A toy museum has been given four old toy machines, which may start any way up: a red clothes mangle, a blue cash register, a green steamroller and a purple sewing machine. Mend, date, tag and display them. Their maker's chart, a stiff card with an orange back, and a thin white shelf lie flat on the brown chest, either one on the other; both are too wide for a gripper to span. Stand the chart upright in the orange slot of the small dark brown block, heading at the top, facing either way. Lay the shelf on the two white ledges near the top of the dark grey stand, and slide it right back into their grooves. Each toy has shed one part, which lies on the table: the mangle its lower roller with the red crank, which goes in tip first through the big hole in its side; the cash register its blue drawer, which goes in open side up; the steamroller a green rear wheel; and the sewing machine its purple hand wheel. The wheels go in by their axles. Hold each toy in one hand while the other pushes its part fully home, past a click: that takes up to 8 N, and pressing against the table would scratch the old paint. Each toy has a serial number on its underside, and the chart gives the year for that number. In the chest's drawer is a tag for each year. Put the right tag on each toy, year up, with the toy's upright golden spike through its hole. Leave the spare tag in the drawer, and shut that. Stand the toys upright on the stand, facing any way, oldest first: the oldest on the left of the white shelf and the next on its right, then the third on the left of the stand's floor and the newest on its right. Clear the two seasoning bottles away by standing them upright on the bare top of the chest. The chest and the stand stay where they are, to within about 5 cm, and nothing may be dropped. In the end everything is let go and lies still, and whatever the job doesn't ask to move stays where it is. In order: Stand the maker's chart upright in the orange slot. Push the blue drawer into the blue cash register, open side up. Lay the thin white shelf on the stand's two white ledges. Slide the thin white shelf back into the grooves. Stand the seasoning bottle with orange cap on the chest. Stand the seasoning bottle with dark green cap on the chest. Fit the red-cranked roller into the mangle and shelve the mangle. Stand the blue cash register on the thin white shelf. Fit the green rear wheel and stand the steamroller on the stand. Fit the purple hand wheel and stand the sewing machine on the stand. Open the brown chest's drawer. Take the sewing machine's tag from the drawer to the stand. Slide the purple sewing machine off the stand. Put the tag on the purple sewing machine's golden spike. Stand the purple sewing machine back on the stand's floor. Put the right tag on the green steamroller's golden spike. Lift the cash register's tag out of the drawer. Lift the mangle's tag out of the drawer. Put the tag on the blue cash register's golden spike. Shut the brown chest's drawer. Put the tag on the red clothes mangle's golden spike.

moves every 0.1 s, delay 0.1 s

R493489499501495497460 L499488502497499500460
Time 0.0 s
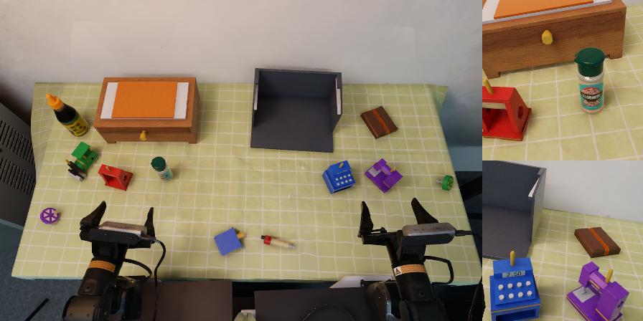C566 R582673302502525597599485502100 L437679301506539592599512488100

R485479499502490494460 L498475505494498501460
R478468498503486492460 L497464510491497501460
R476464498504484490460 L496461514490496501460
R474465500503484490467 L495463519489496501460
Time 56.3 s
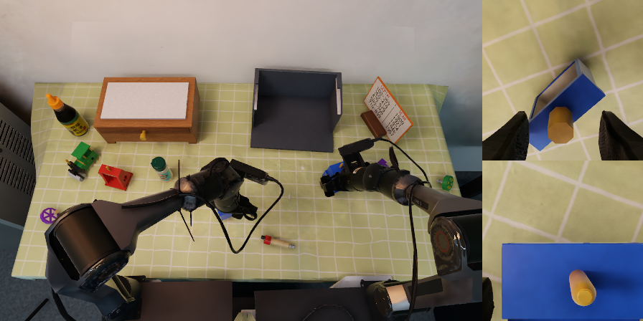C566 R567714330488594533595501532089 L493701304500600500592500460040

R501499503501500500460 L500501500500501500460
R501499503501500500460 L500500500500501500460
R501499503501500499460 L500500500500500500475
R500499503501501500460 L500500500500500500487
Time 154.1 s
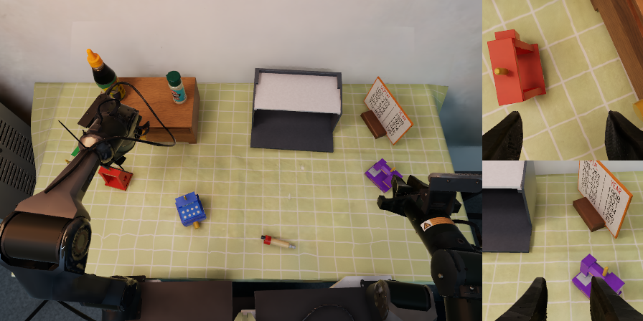C566 R584658310504558582600501495026 L426684338471595515542498591048

L485505483499491501500
L486505484499491501500
L488504487500493501500
L491501492501496501500
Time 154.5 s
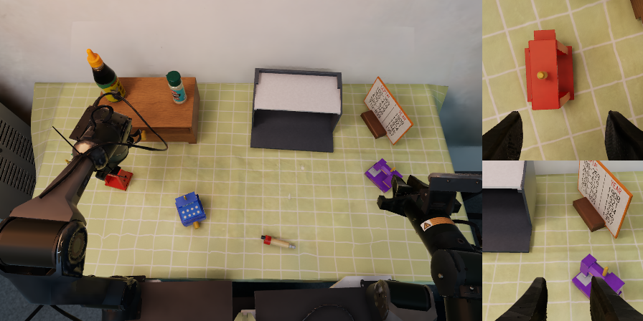C566 R584658310504558582600501495026 L422687332470595510531500595048

L493501496
L494502499
L494504500
L494505500
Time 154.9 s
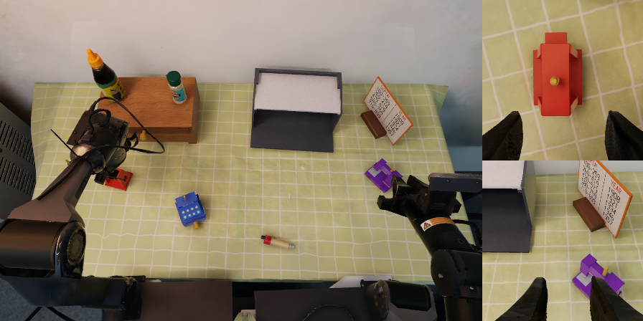C566 R584658310504558582600501495026 L420689331470595510528499596048

L494506500
L494506499
L495504499
L496502499
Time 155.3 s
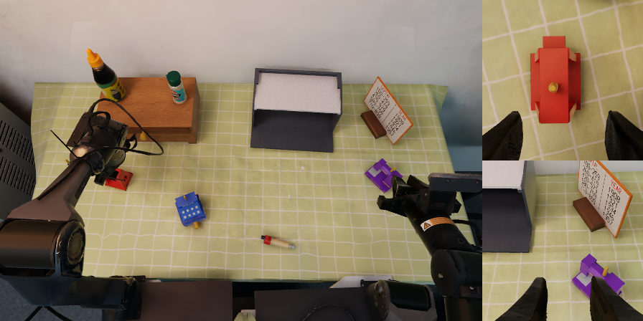C566 R584658310504558582600501495026 L419690331470595511528498596048

L497501499
L497501499
L497501499
L497501499
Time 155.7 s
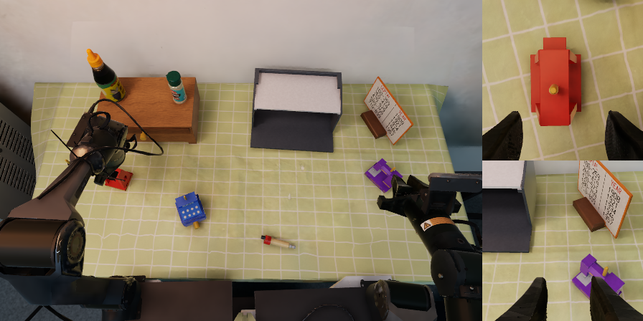C566 R584658310504558582600501495026 L419691331470595511528498596048

L498500499
hold
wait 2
L497510499499499500500
L495518499
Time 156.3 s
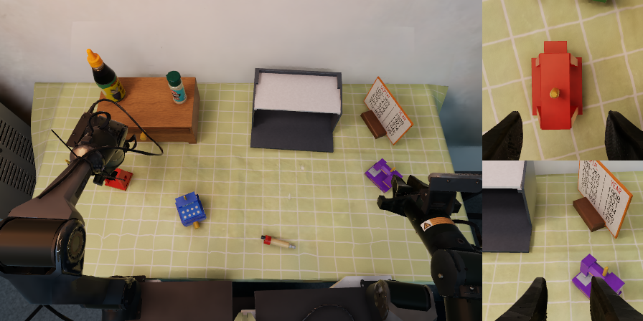C566 R584658310504558582600501495026 L418691331469595510529499596048

L494520499
L495517501
L496514503
L497512503
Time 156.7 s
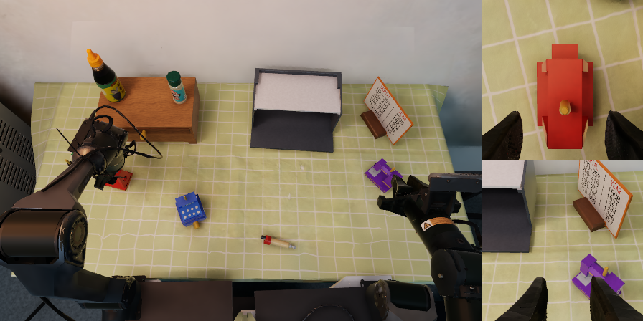C566 R584658310504558582600501495026 L416697330469595508528501596048

L497510503
L497509502
L498508502
L498508502
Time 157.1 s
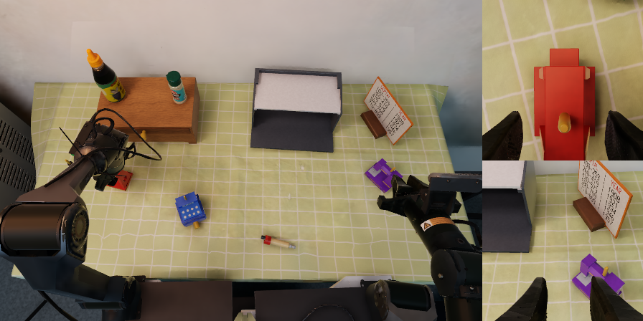C566 R584658310504558582600501495026 L415701331469595509528500596048

L498508502
L499505502
L500503502
L500501502501500500460
